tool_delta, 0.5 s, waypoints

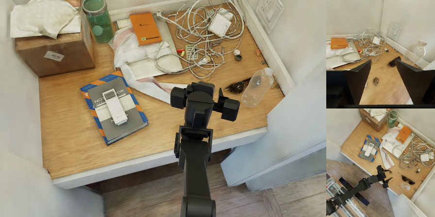R 138 612 349, 35 34 87, 94 -15 -32, 58. Camera 775, 0 91 42, 100 0 0

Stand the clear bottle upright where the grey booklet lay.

R525635550462538525501
